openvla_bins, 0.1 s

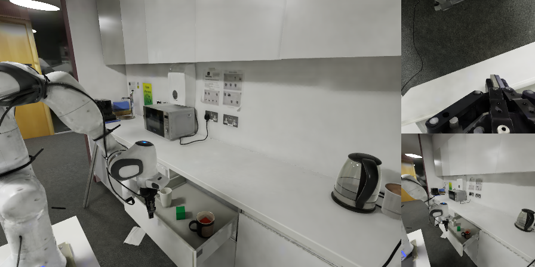R -218 361 861, 0 95 31, -41 -28 87, 0. Camera 578, 1 -95 -30

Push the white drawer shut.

127 138 131 129 126 128 0
